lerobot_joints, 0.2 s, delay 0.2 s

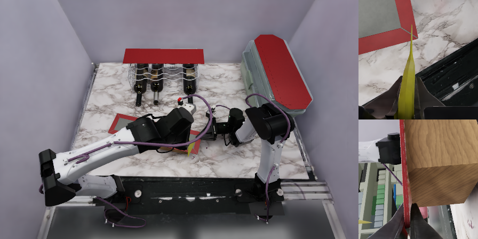R joints 17 120 32 75 -74 77, 240 -52 68, -2 100 -7, -2 -7 -100, 4. L joints -63 76 71 -47 -8 -39, 158 11 203, 41 -49 -77, -43 -85 30, 7. Camera -110 43 852, 49 -1 -87, -1 -100 0
{"right_j1.pos": 16.8, "right_j2.pos": 120.2, "right_j3.pos": 31.9, "right_j4.pos": 74.7, "right_j5.pos": -73.7, "right_j6.pos": 77.3, "right_grip.pos": 5, "left_j1.pos": -63.2, "left_j2.pos": 75.7, "left_j3.pos": 71.0, "left_j4.pos": -46.7, "left_j5.pos": -7.6, "left_j6.pos": -38.7, "left_grip.pos": 8}

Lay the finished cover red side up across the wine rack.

{"right_j1.pos": 17.3, "right_j2.pos": 120.7, "right_j3.pos": 35.2, "right_j4.pos": 80.6, "right_j5.pos": -76.6, "right_j6.pos": 84.7, "right_grip.pos": 0, "left_j1.pos": -63.2, "left_j2.pos": 75.7, "left_j3.pos": 71.0, "left_j4.pos": -46.7, "left_j5.pos": -7.6, "left_j6.pos": -38.7, "left_grip.pos": 0}
